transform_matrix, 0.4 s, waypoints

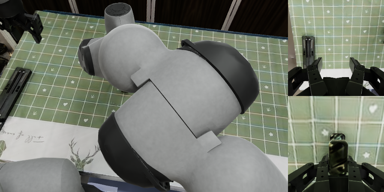R 484 165 27, -1 -1 -100, 7 -100 1, 28. L 412 440 266, 0 0 -100, 4 -100 0, 56. Camera 6 -5 812, 45 10 -89, 20 -98 0
right matrix: 0.997 0.070 -0.010 0.484 0.070 -0.997 -0.011 0.165 -0.011 0.010 -1.000 0.027; gripper: 0.028
left matrix: 0.999 0.043 -0.004 0.412 0.043 -0.999 -0.005 0.440 -0.005 0.005 -1.000 0.266; gripper: 0.056

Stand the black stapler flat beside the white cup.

right matrix: 0.998 0.065 0.001 0.492 0.065 -0.998 -0.008 0.171 0.001 0.008 -1.000 0.016; gripper: 0.000
left matrix: 0.999 0.042 -0.002 0.410 0.042 -0.999 -0.006 0.439 -0.002 0.006 -1.000 0.267
